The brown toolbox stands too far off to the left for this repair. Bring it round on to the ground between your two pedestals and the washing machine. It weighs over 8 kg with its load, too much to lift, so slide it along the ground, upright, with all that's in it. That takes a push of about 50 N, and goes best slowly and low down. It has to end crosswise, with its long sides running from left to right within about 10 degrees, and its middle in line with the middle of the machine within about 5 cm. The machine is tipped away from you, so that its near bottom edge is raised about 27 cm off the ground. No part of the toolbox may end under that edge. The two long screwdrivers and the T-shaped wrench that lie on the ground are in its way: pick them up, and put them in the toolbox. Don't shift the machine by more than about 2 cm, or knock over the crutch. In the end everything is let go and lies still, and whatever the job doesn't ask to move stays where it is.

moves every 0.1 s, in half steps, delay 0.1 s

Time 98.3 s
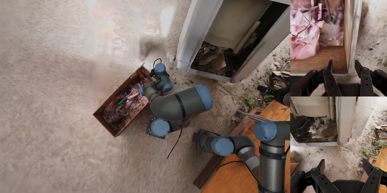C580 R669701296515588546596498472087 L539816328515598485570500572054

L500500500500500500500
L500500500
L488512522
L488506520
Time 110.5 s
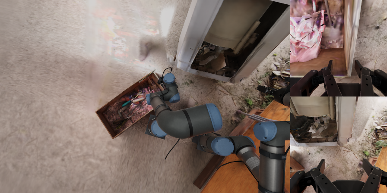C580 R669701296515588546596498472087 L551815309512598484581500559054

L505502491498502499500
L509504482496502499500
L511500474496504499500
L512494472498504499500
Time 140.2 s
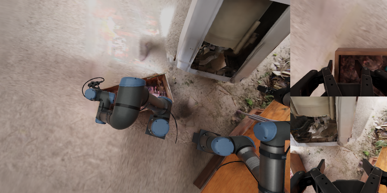C580 R669701296515588546596498472087 L407817311494598519596501528055

L506498522501504498500
L510494532501506498500
L510494530502506499500
L510492530500506500500
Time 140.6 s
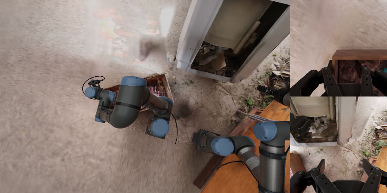C580 R669701296515588546596498472087 L408817315495598519597500526055

L513490535502508501500
L500500500500500500500
L500500500
L497502489
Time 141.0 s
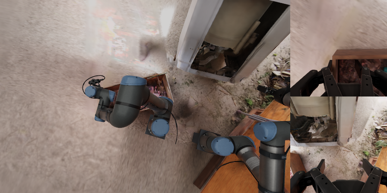C580 R669701296515588546596498472087 L408817316495598519597500524055

L498504483
L496500493
hold
L504498509
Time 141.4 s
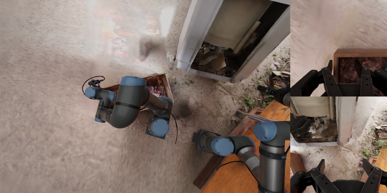C580 R669701296515588546596498472087 L408817314495598520597500525055

L509496519501502498500
L513494528501504498500
L511490528500506500500
L512488532500506500500
L500500500500500500500
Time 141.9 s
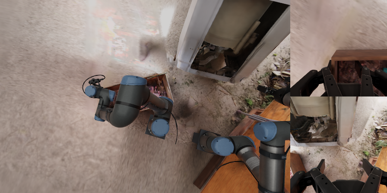C580 R669701296515588546596498472087 L409817317496598520597500524055

L500500500
L495506482
L494502486
L498502493
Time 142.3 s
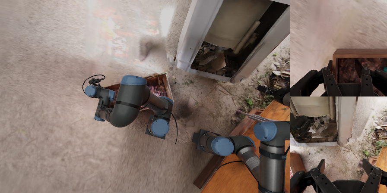C580 R669701296515588546596498472087 L408817316496598520597499525055

L506500510499502502500
L509498521
L513496528500504500500
L511492528500506500500
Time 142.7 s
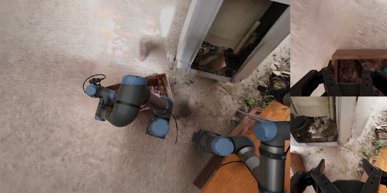C580 R669701296515588546596498472087 L409817318495598519597500524055

L514490533501508498500
L500500500500500500500
L500500500
L491506479
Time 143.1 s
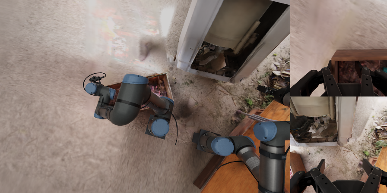C580 R669701296515588546596498472087 L409817321495598519598500521055

L497504481
L496500493
L506500510502500499500
L511498520
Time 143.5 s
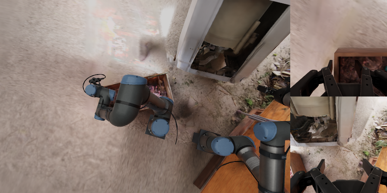C580 R669701296515588546596498472087 L408817318495598519597501523055

L513494528502504499500
L513492528
L514490531501508498500
L500500500500500500500
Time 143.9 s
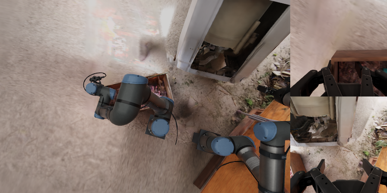C580 R669701296515588546596498472087 L409817321496598520598500522055

L500500500
L491510473
L496506478
L496502493
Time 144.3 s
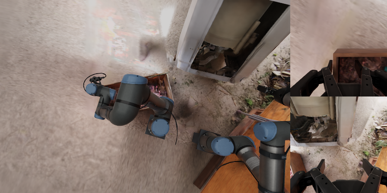C580 R669701296515588546596498472087 L409817320495598520598500522055

hold
L506500510
L509498521501500498500
L512494530501502498500
L513492528501504498500
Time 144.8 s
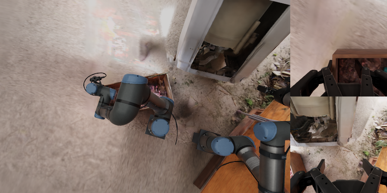C580 R669701296515588546596498472087 L410817322496598520598500521055

L515492529500506500500
L518490532501508498500
L500500500500500500500
L500500500
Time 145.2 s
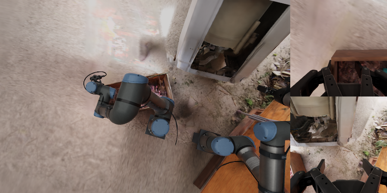C580 R669701296515588546596498472087 L410817324496598520598499520055

L494502486
L496502484
L496500493
L504498509500502500500
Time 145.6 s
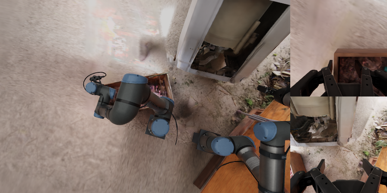C580 R669701296515588546596498472087 L410817322496598520598500521055

L509496521500504500500
L513492528500506500500
L513492527500506500500
L515490529500506500500
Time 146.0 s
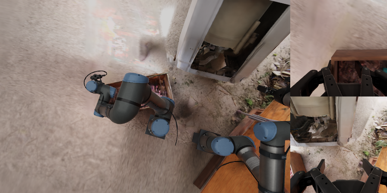C580 R669701296515588546596498472087 L411817325496598520598500519055

L500500500500500500500
L500500500
L491512473
L496506491
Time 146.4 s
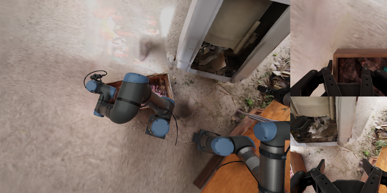C580 R669701296515588546596498472087 L410817325496598520598500519055

L498504493
hold
L505500512
L509498521502502499500
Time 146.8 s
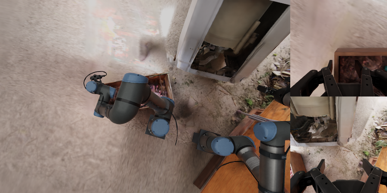C580 R669701296515588546596498472087 L410817324496598520598500519055

L513496528
L513494528502506501500
L515492529
L500500500500500500500
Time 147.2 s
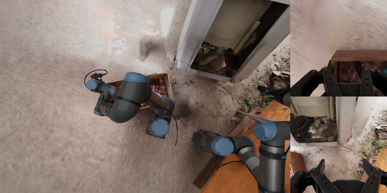C580 R669701296515588546596498472087 L411817327497598520598500518055

L500500500
L488508474
L493502481
L495500495
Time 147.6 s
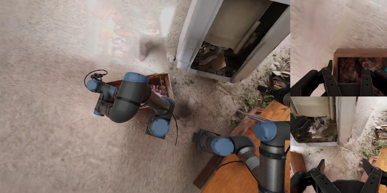C580 R669701296515588546596498472087 L411817327496598520598500518055

L506498510
L509496519501502498500
L515492527501504498500
L513490527502506501500
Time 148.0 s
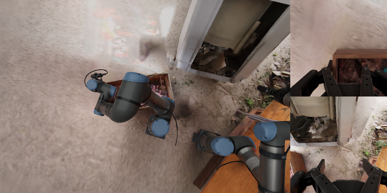C580 R669701296515588546596498472087 L411817328497598520598500518055

L515488527502506501500
L500500500500500500500
L500500500
L489508480
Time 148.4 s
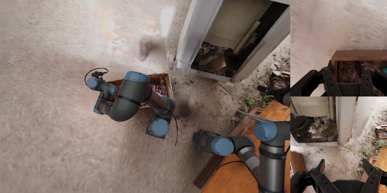C580 R669701296515588546596498472087 L412817331497598520599499516055

L493504481
L496502493
L506496508
L510492517
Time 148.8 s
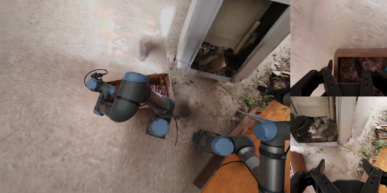C580 R669701296515588546596498472087 L411818328497598520599499517055

L514490525502504501500
L514488525
L517488528502508501500
L500500500500500500500
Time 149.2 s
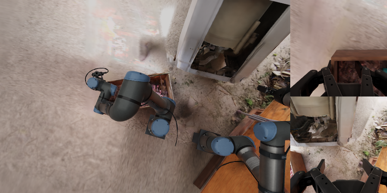C580 R669701296515588546596498472087 L412817331497598520599500515055

L500500500
L486512475
L493500488
L495500495
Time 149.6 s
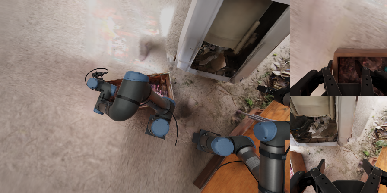C580 R669701296515588546596498472087 L412818330497598520599500515055

hold
L506496510
L509492519500502500500
L515490527500504500500
